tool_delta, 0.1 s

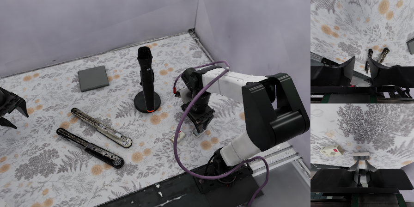R 164 696 381, 0 100 -1, 82 1 57, 18. L -463 587 354, -14 99 7, 42 0 91, 46. Camera 729, -1 82 58, 100 1 0

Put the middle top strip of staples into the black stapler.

R502501502500501500499 L500500500500500500501
